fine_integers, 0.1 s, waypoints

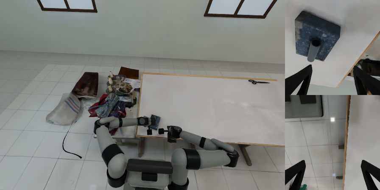R 299 -207 246, -1 -2 -100, 100 -8 0, 89. L 438 -27 233, 43 -7 -90, -5 99 -9, 66. Camera -91 33 1250, 65 1 -76, 2 -100 1
29935,-20688,24624,22997,21213,-321,8920,43801,-2651,23306,-895,26951,-1125,6580

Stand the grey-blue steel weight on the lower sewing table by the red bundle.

29935,-20688,24624,22997,21213,-321,8919,44849,-4627,23306,1222,26470,-1109,6032
